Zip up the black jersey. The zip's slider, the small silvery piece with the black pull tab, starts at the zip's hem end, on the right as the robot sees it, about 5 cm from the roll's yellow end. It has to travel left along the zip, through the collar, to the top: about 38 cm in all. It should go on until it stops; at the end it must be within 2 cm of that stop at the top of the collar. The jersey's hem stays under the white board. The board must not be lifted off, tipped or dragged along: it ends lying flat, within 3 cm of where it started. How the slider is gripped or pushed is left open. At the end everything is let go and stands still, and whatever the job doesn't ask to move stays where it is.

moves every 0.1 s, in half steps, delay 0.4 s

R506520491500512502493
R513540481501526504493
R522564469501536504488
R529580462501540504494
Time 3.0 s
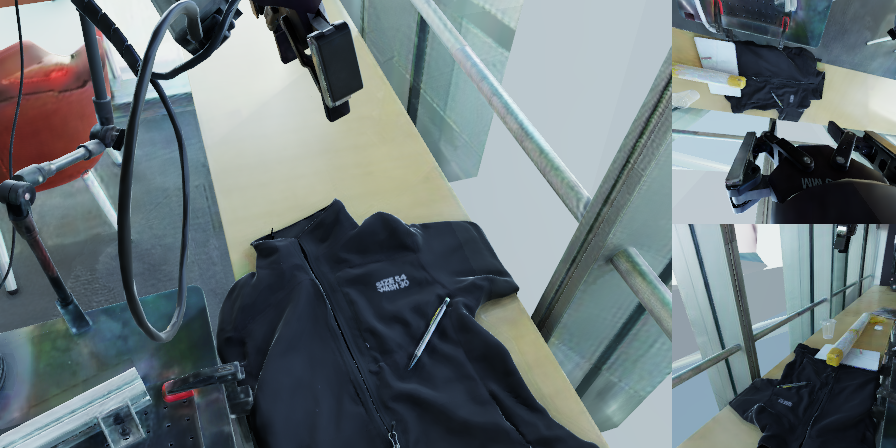C550 R492582362515598514451495587090e385505284

R527574464500536502500
R527576464498538502494
R529576464498540502493
R526570466498536500495
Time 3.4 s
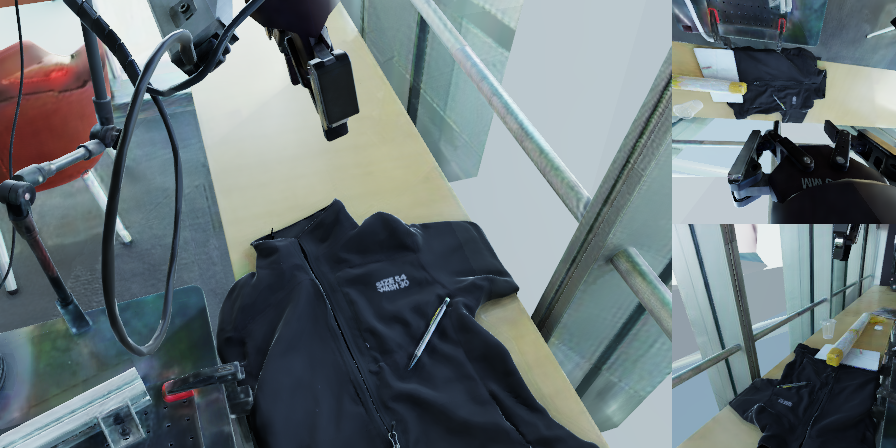C550 R494587359514598513461494592078e387505284

R527574464498538500493
R527578462498540500493
R526570466498536500493
R525574464498536500493
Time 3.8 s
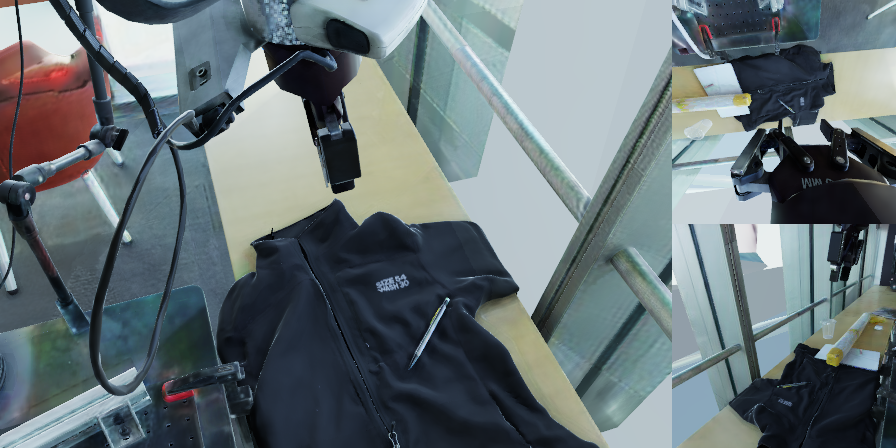C550 R497599354512599511479492597069e390505286

R527578464498538502493
R524572469496536501500
R526578468496536503494
R526580468498538502494
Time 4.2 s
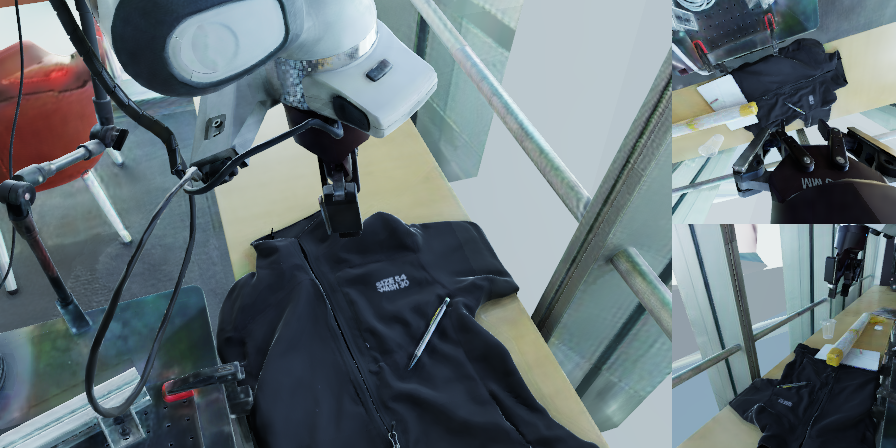C550 R501610349512599509498492600061e395505288

R525574471498536500500
R526578468498536500493
R524582469498538502493
R523574471498536502500
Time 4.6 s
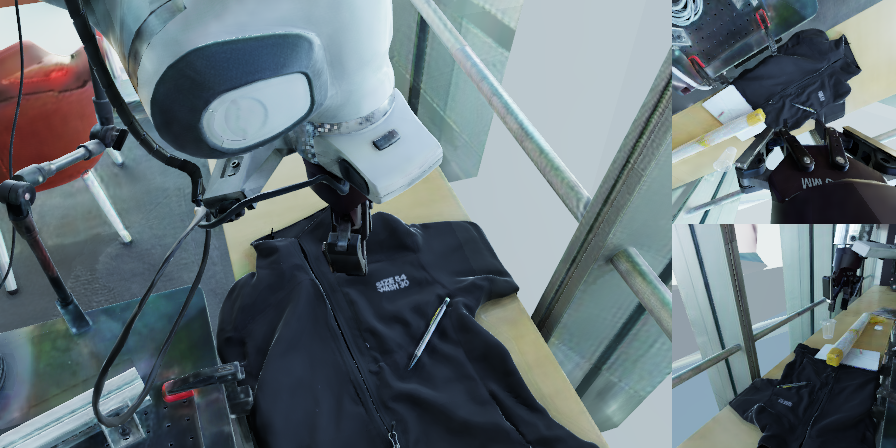C550 R504621345510599506516492598051e402506290

R525578471498536502495
R527582470498538502495
R525576473498536500500
R525580473498536502500
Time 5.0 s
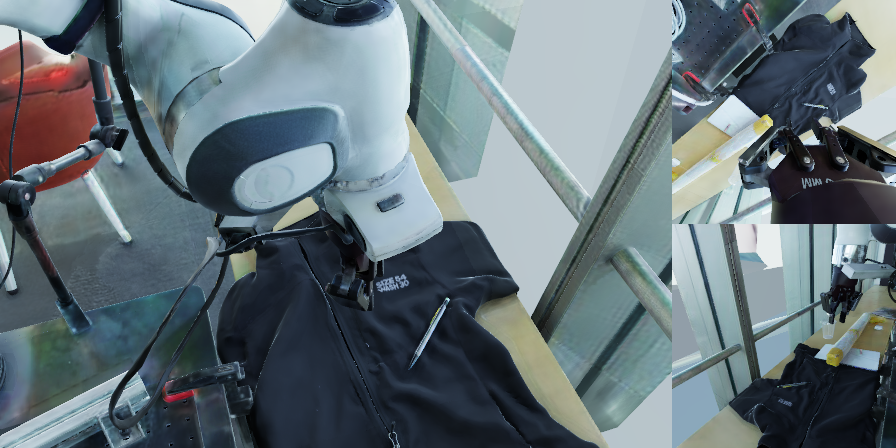C550 R506633340509599504534493594042e410507291

R527584472498538502500
R527576474498536502500
R530580476498536502500
R533584479498538502500
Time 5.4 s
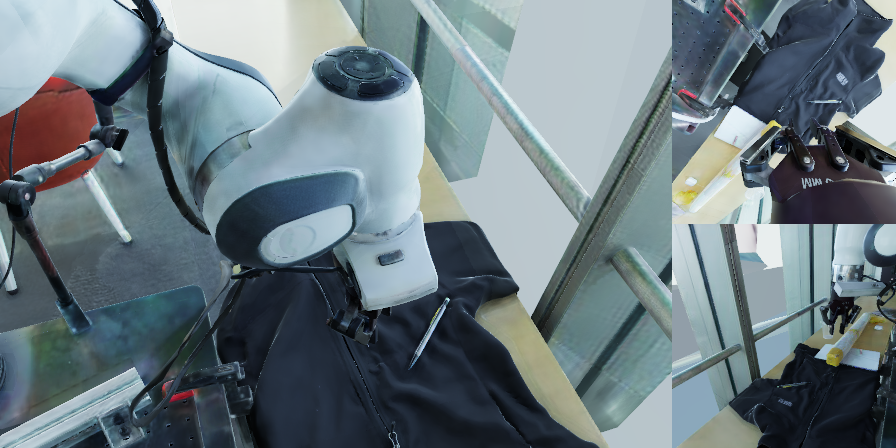C550 R508645336507600503550494586037e418510293

R531576484498536502500
R531582484498536502500
R530586486496538503500
R528580488496534503500
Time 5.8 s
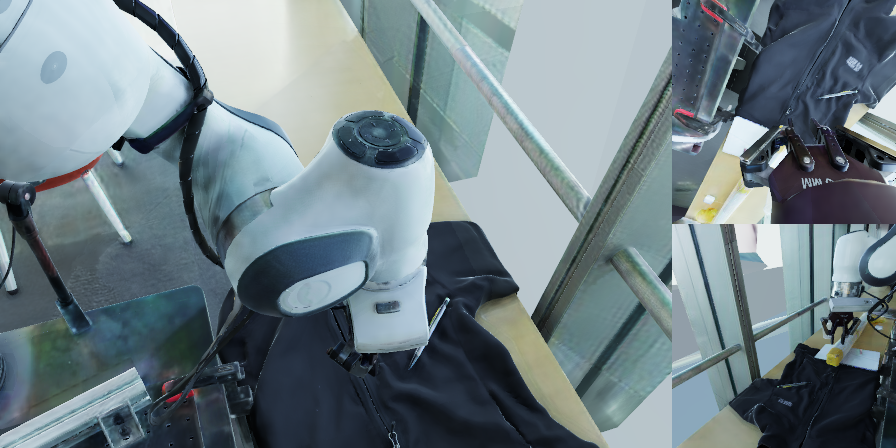C550 R510657332505600502565495576037e427514294

R527576491498534502500
R525566493498532500500
R524556495498530500500
R520544498498526500500
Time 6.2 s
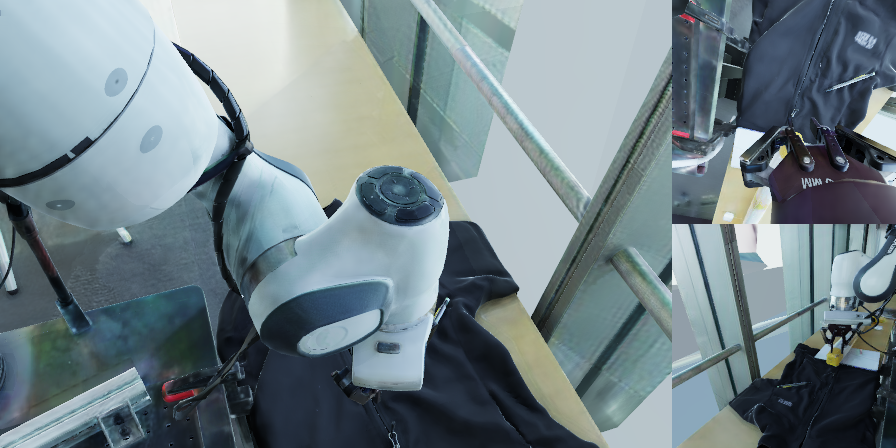C550 R512669329503600501578497562037e436520296

R519530502500520500500
R517524503500516500500
R515520503500514500500
R515520501500514500500
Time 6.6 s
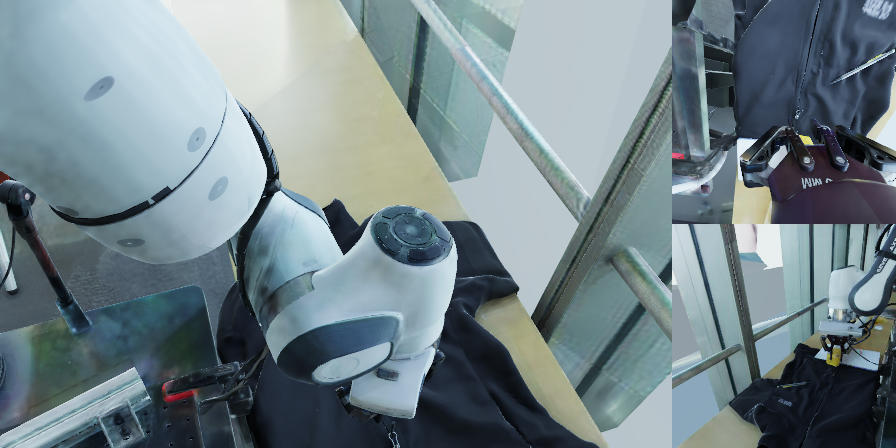C550 R514679327501600500586499551037e443526298

R513520502500514500500
R513520502500514500500
R513520502500512500500
R513516504502510498500
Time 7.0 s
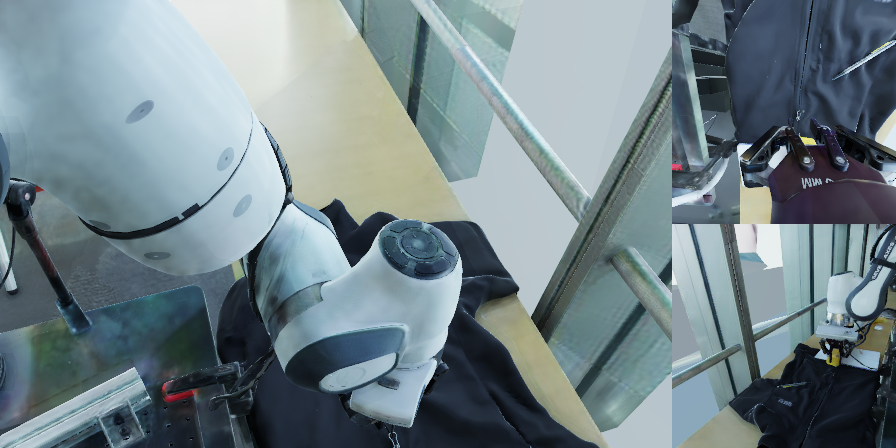C550 R514683326500600500589500545037e446529299

R513510504502508498500
R511506504500506498500
R509502504
R509500504
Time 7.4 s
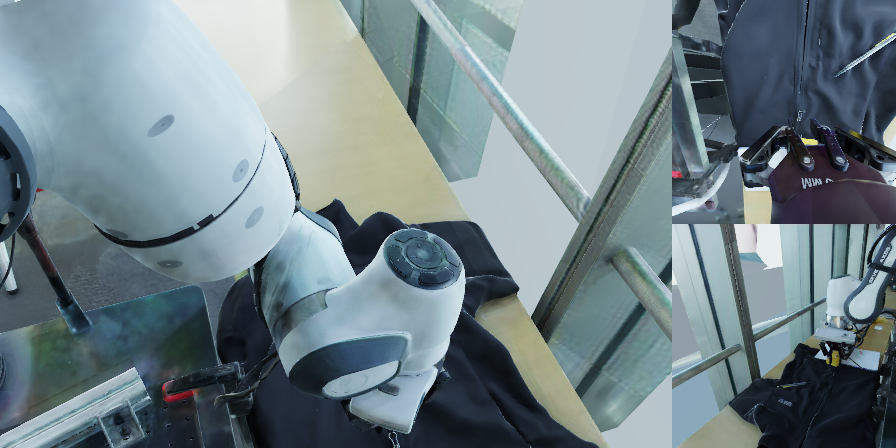C550 R515685326499600500591501541037e447530300

R509500504
R507500505
R505502503
hold
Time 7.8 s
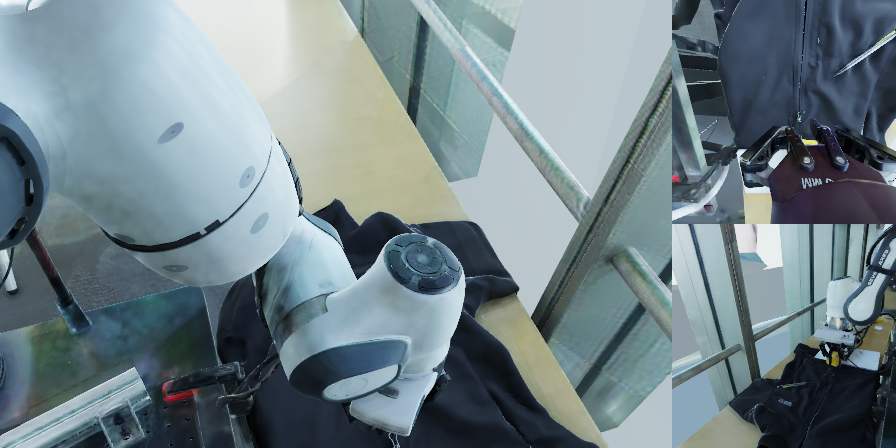C550 R515686326499600500592501540037e448531300

hold
hold
hold
hold
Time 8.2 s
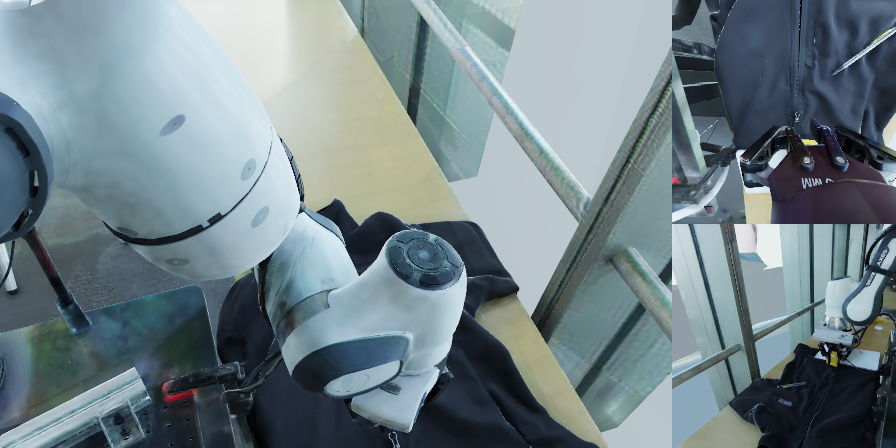C550 R516686327500600500592500538037e448532301

hold
R501520504
R502538508
R502544510
R504550509
R505546507
R507540505
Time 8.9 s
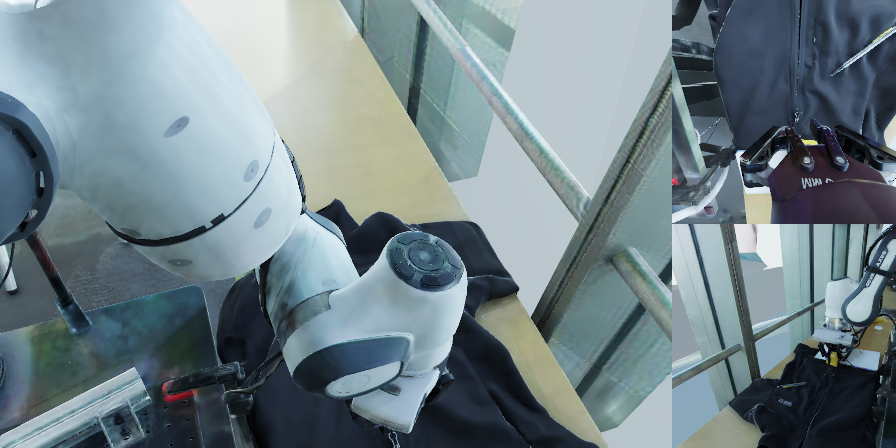C550 R516687326500600499592500538037e448533302

R507532503
R505520503
R504516501
R504516501
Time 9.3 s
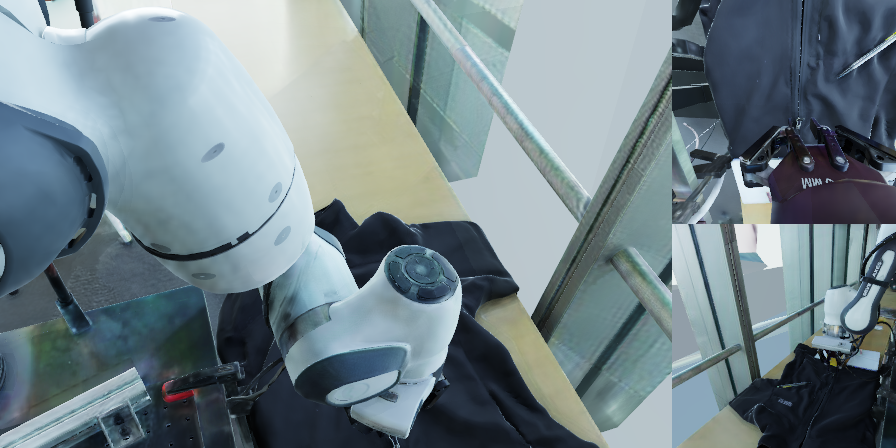C550 R516694327499600499592501538037e451537303

R502518502
R502516502
R502514502
R502512502
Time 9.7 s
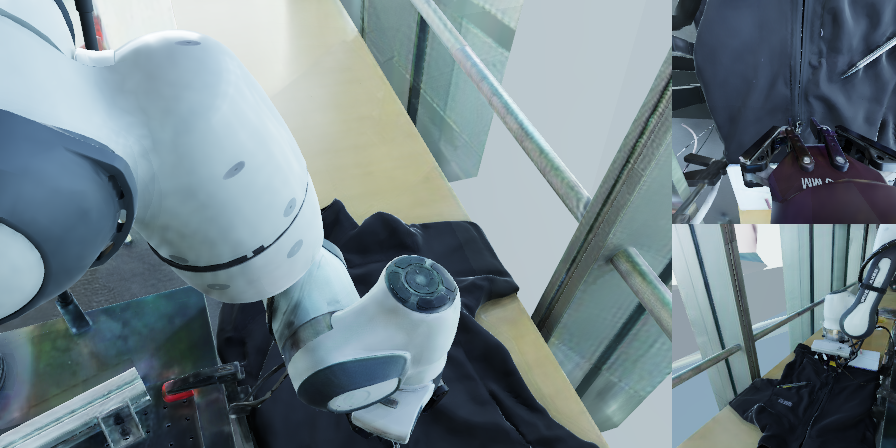C550 R516697328499600499592501538037e453540304

R502508502502498500464
R502504502502498500464
R502502502502498500468
R502502502502498500479
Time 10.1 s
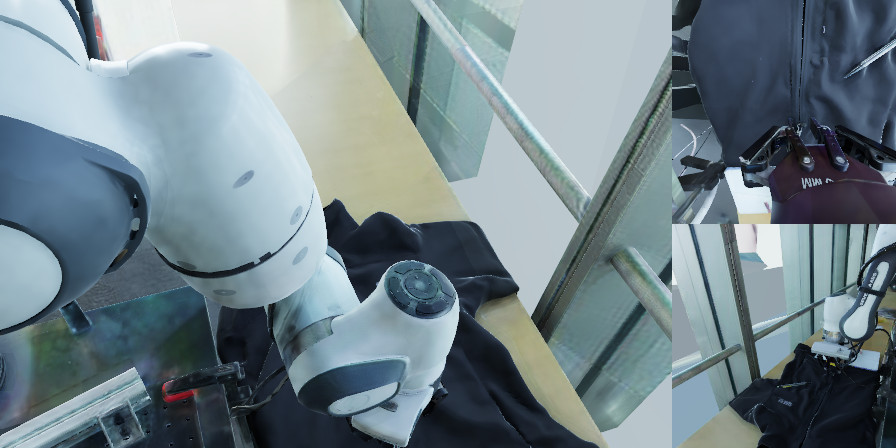C550 R516700328499600499592501538037e454541304

R502500502502498500487
R502500502502498500487
R502500502502498498487
hold
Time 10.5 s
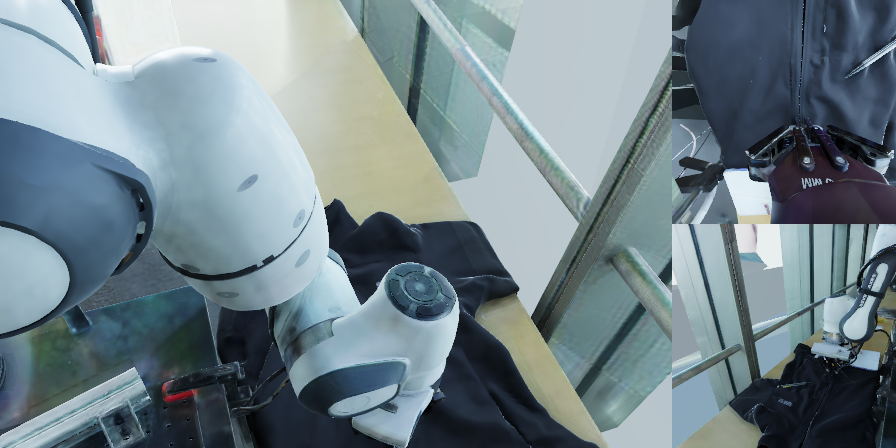C550 R516700328499600499592501538014e455542305

hold
hold
hold
hold
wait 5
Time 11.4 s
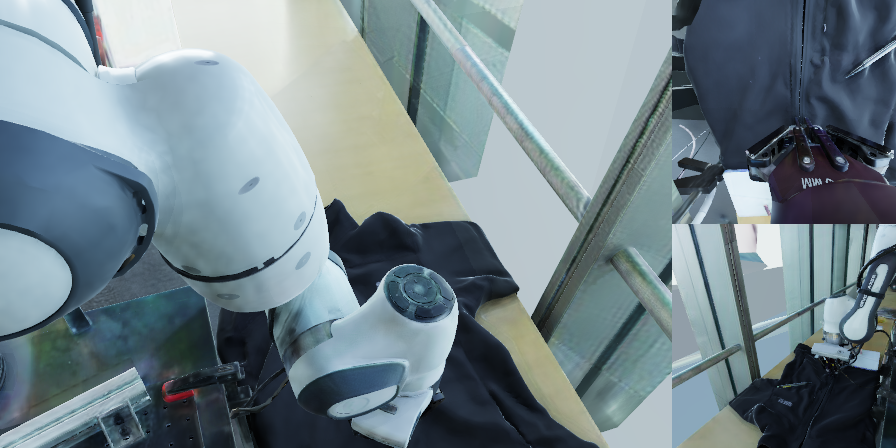C550 R516701328500600500592500538014e455542305

hold
hold
hold
hold
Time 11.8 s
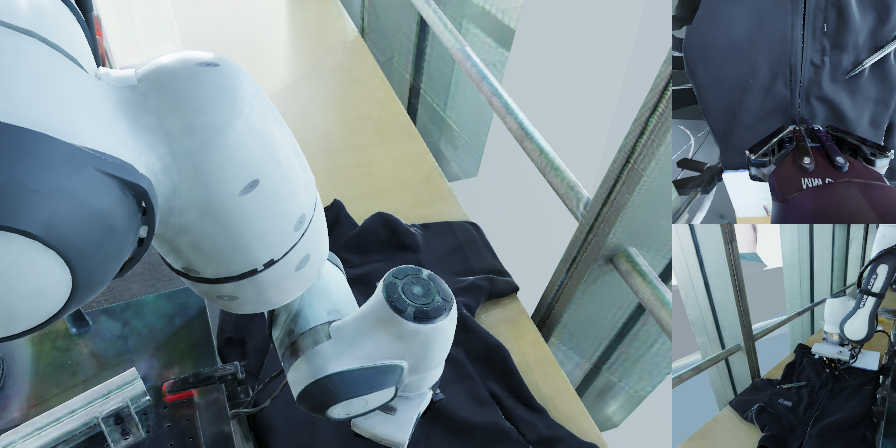C550 R516701328500600500592500539014e455542305

R495498515
R490498531
R479496557
R469496580
R475496568
R470496575
R471494577
R473494571496506501490
R471494577496506501490
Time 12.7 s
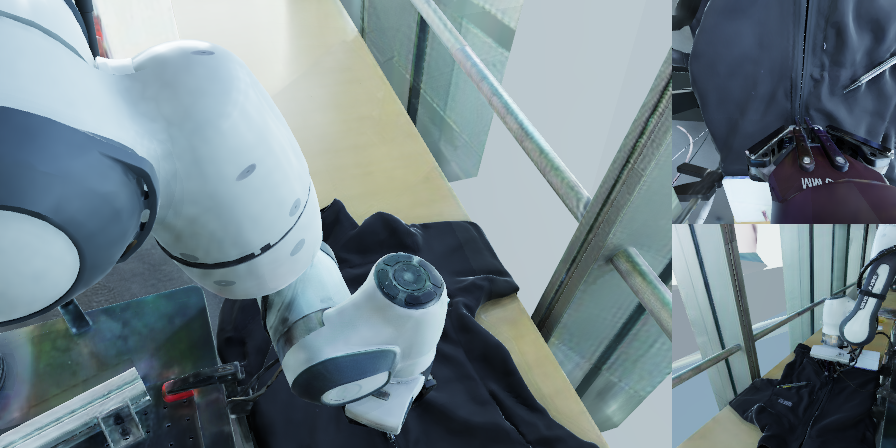C550 R514701334500600501591500540014e454542307

R469494580496506501490
R471494571496506501490
R470496575494506501490
R469496578494506501490
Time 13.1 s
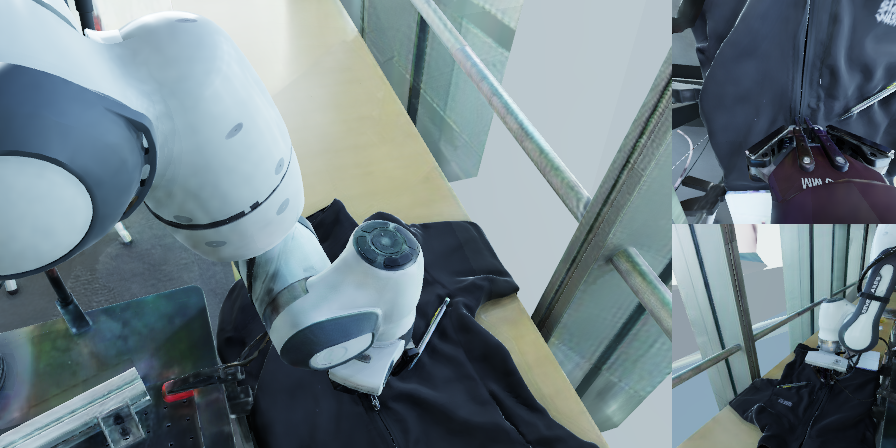C550 R509701345500600502591499541014e451542313

R473498569494508501490
R472498573492508502490
R470498575492508502490
R473498569493508504490
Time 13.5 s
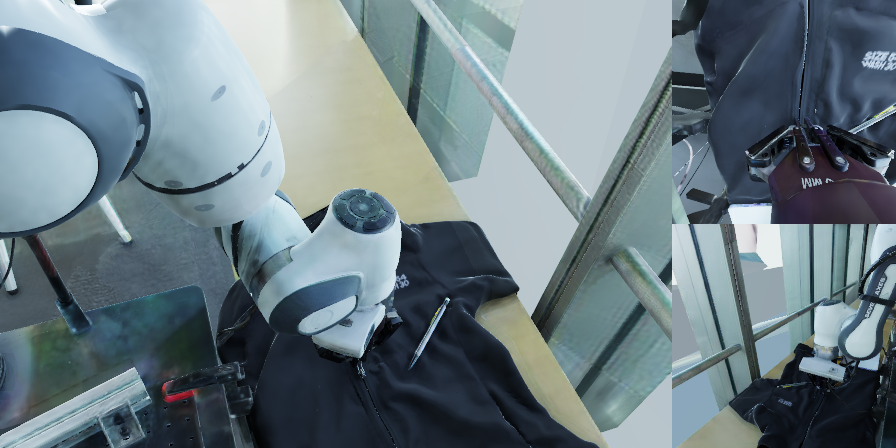C550 R504700357501600503591498541014e448542318

R472498573493508504490
R470498575493508504490
R473498567492508502490
R471498571492508502490
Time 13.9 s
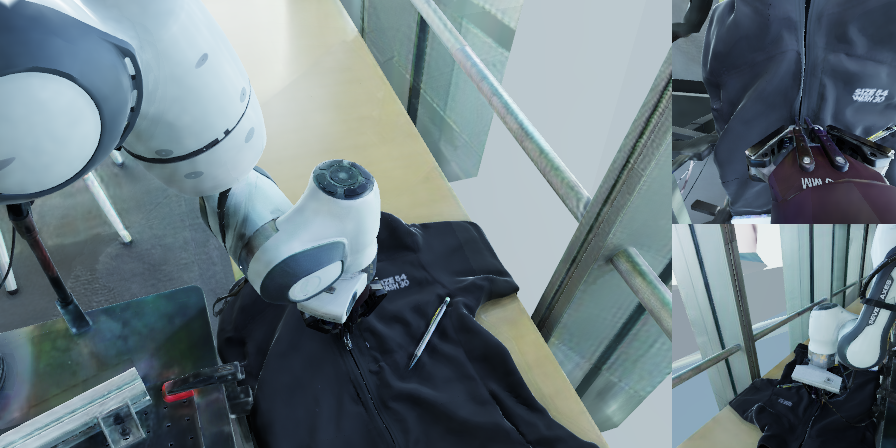C550 R499699369501600503591498541014e445543324

R470498575490508502490
R473498569490508502490
R472498573490508502490
R470498575490508502490
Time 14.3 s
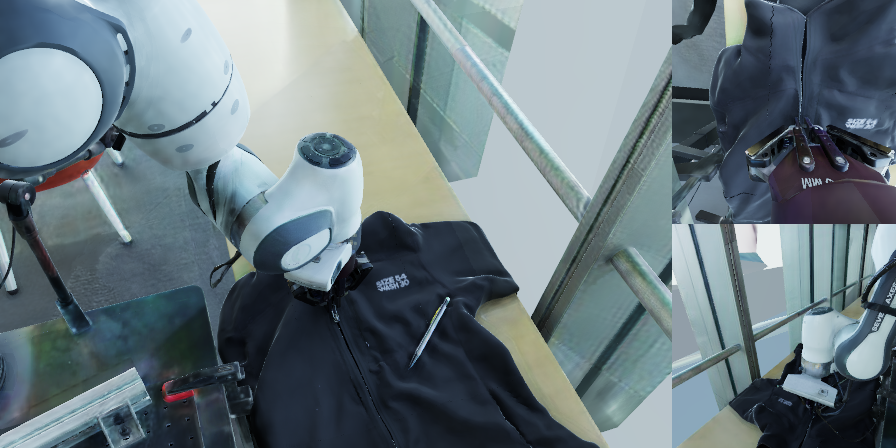C550 R494699381501600504591498541014e441544329

R473500567492508502490
R471500571492508502490
R473500569490508502490
R474500564490508502490
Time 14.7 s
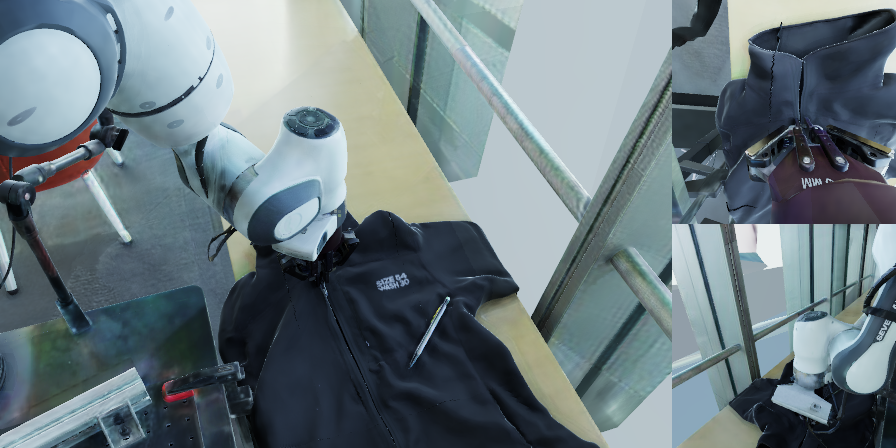C550 R489698392501600503591498542014e438546334

R482500544490508502490
R487500535490508502490
R489500529490508502490
R491500524490508502490
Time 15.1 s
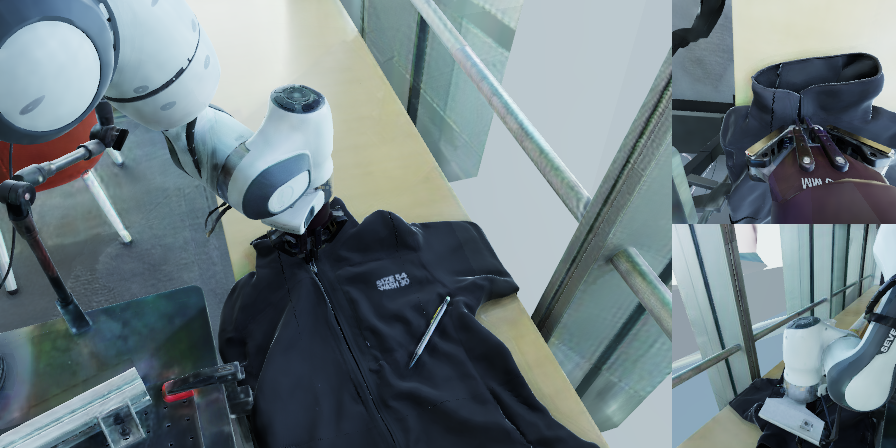C550 R484698404501600504591498542014e435549339

R491500524490508502490
R492500520490508500490
R495500513490508500490
R496500511490508500490
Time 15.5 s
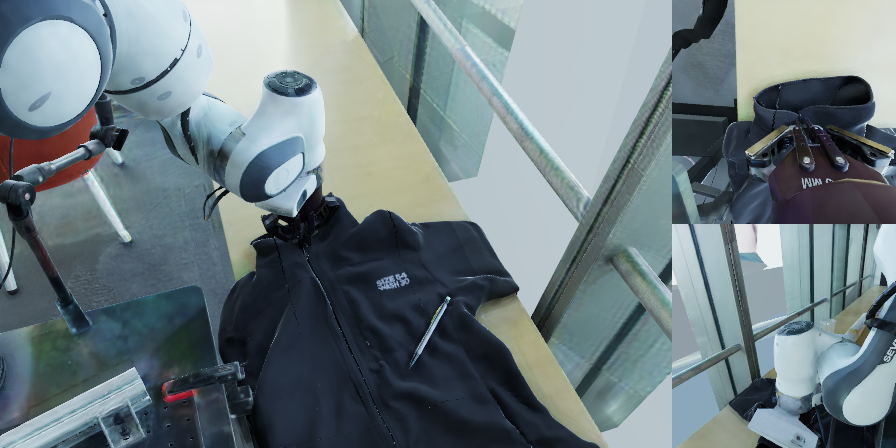C550 R482698411500600504591498542014e433551341

R496500509490508500490
R496500509490508500490
R496500509490508500490
R497500505490508500490
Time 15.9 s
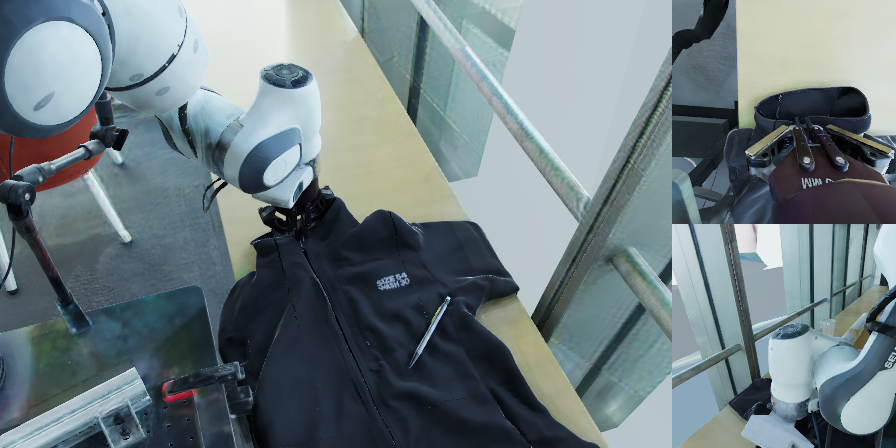C550 R480698414500600504591498542014e432552343

R498500502490508500490
R498498502490508500490
R498498500492508502490
R498498500492508502490
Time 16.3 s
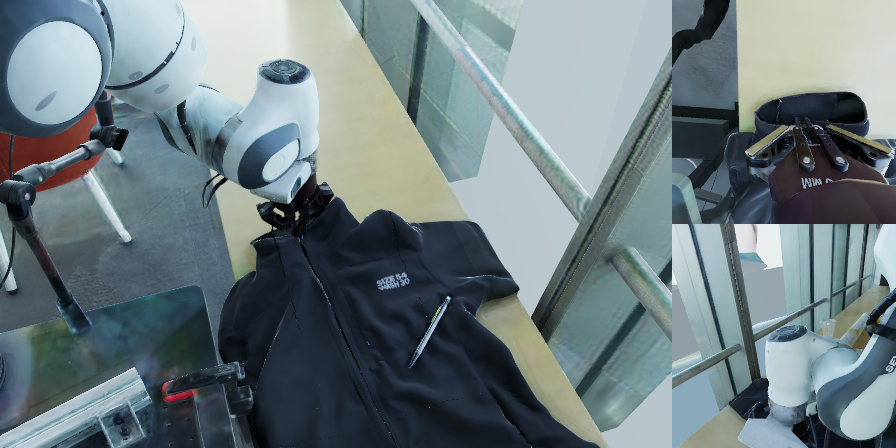C550 R479698416500600504591498542014e431553344

R498498500492508502490
R498498500492508500490
R498498500494506499490
hold
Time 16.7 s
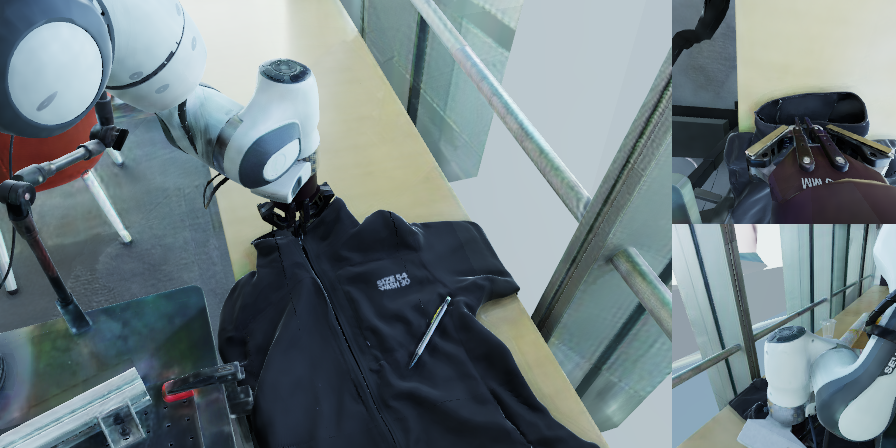C550 R480698416500600503591498542014e431553344

hold
hold
hold
hold
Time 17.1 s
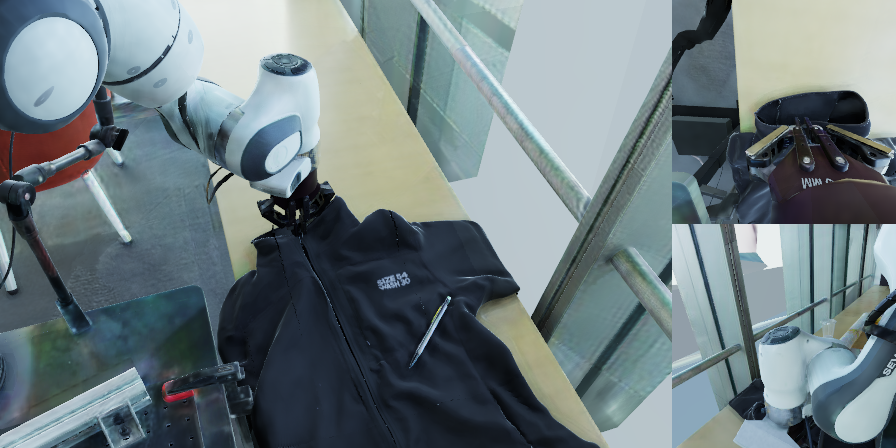C550 R480698416500600500592500539014e430554345

R496500501500500500540
R496500501500500500540
R498498500500500500539
R496502493500500502528
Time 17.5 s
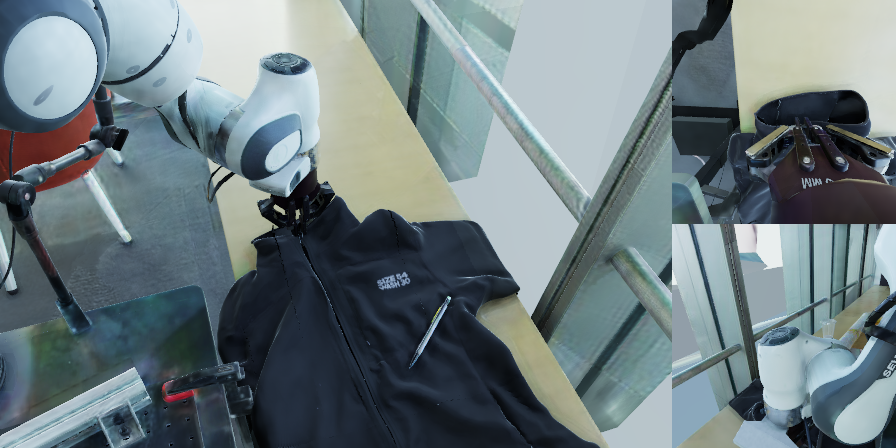C550 R480698416500600499592500538014e429554345

R499484484498500502518
R500464482498500502509
R499426484
R498388482
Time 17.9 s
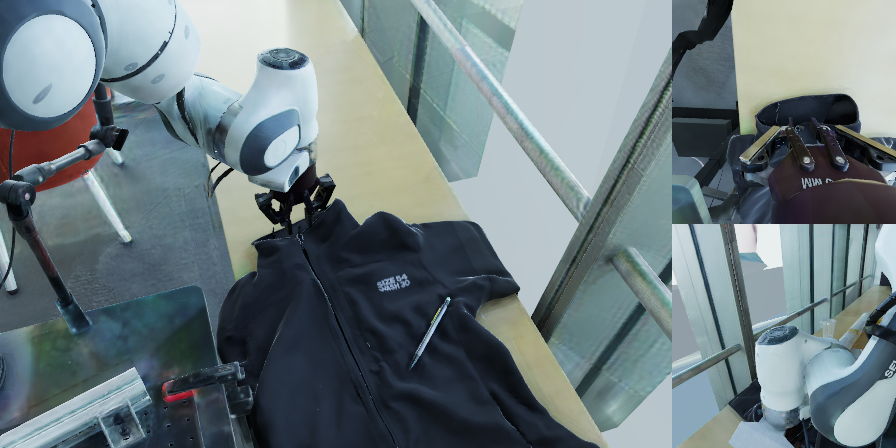C550 R479697419501600500592499539041e429554345

R496372478
R492372471
R489410464
R486448462
